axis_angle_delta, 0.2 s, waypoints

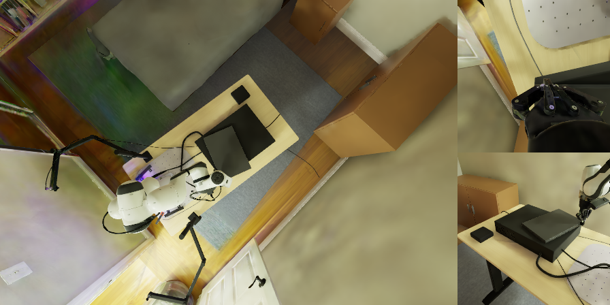R 180 410 22, 0 -4 -100, -97 24 -1, 0. Camera 194 489 1452, -8 6 -99, 60 80 0

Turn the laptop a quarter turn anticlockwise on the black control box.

position: 0.9 2.7 0.7; rotation: 0.66 0.14 0.74 3.2; gripper: 0.0
